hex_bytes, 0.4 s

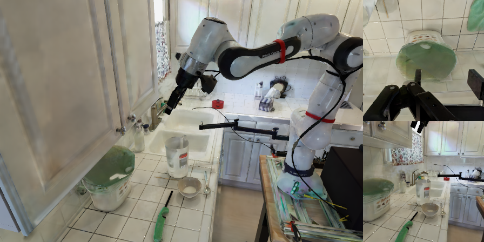R -41 326 769, -43 90 8, -27 -4 -96, 66. Camera 856, 0 44 90, 100 0 0

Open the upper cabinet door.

709A238387F269979E412
